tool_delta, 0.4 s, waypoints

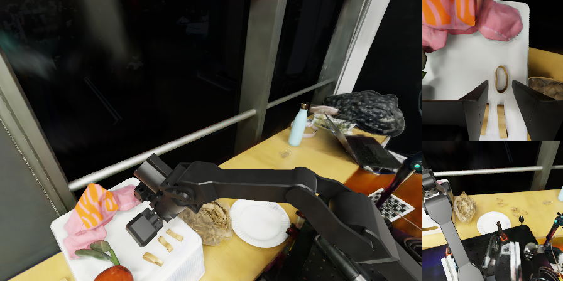R -134 487 355, -45 83 33, 58 -1 82, 34. Camera 698, 1 56 83, 100 -3 0

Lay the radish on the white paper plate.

R474422421511504484546
